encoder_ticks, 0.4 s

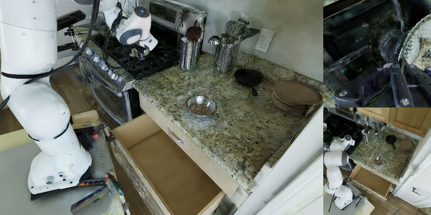R joints 23 21 22 -120 34 162 23, 466 483 73, 7 49 -87, 18 85 49, 7. Camera 160 -483 586, 31 66 -68, 91 -42 0
2312,2290,2295,678,2431,3886,2312,7

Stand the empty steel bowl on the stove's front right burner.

2308,2308,2304,691,2453,3900,2283,30
